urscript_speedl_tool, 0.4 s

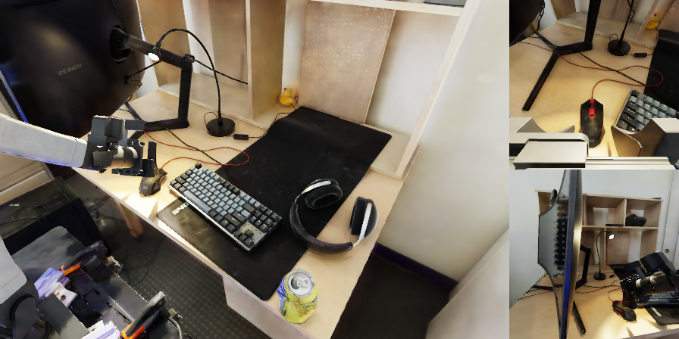R -342 547 638, 13 62 77, 99 -1 -16, 74. Camera 621, -1 65 76, 100 2 0

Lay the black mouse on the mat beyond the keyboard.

speedl(in_tool([-0.027, -0.004, 0.092, 0.02, 0.13, -0.01]), a=5)
rq_move(0)
